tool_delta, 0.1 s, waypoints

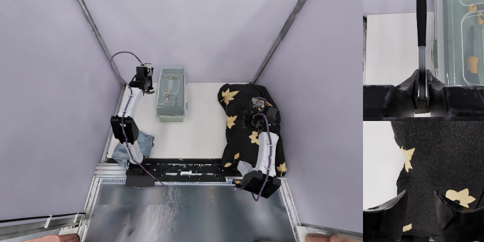R 390 773 424, -5 71 70, 100 0 7, 49. L -235 732 698, -3 60 80, 100 6 -1, 12. Camera 982, -1 87 49, 100 2 0

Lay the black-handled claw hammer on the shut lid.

R500500500500501500501 L549571454493517502488
